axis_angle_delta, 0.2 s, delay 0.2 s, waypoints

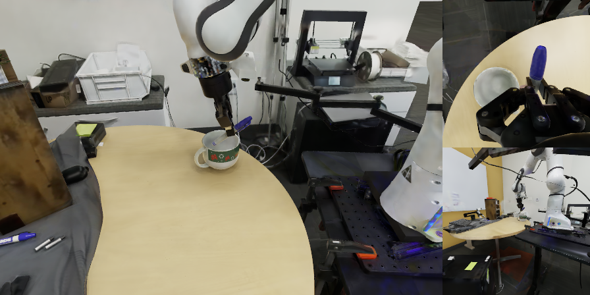R 440 -170 177, -27 0 -96, 3 100 -1, 17. Camera 452 472 568, 2 -82 -57, -100 -2 0

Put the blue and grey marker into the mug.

position: 1.0 -4.7 -1.0; rotation: 0.19 0.95 -0.25 5.7; gripper: 0.0
